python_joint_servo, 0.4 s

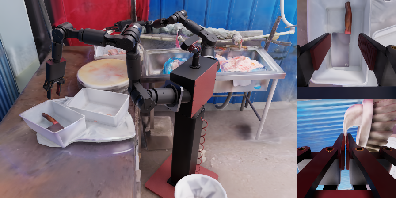R joints 18 55 87 42 108 57 -20, 898 -243 230, 75 66 -12, -15 -1 -99, 1. L joints -105 69 -41 86 9 78 23, 413 685 231, 26 11 -96, 1 -99 -11, 48. Camera -680 1331 1002, 48 -67 -56, -81 -59 0
right.servo_j([0.306, 0.960, 1.517, 0.740, 1.893, 0.992, -0.346])
right.gripper.move(0.001)
left.servo_j([-1.827, 1.204, -0.721, 1.504, 0.164, 1.363, 0.397])
left.gripper.move(0.048)

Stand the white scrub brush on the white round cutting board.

right.servo_j([0.404, 0.972, 1.544, 0.882, 1.883, 1.021, -0.397])
right.gripper.move(0.000)
left.gripper.move(0.049)
